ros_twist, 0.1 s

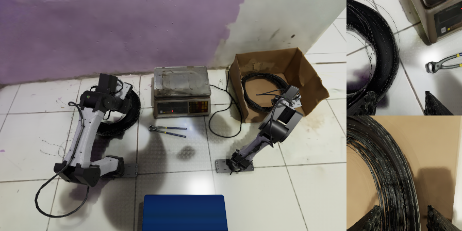R 308 -627 76, 32 -52 -79, -95 -20 -25, 43. L 253 231 269, 44 -21 -87, -42 -91 0, 45. Camera -193 32 992, 46 -2 -89, -5 -100 0

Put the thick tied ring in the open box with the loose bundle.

right_twist: {linear: {x: 0.000, y: 0.000, z: 0.000}, angular: {x: 0.00, y: 0.00, z: 0.00}}
right_gripper: {position: 0.043}
left_twist: {linear: {x: 0.000, y: 0.000, z: 0.000}, angular: {x: 0.00, y: 0.00, z: 0.00}}
left_gripper: {position: 0.046}
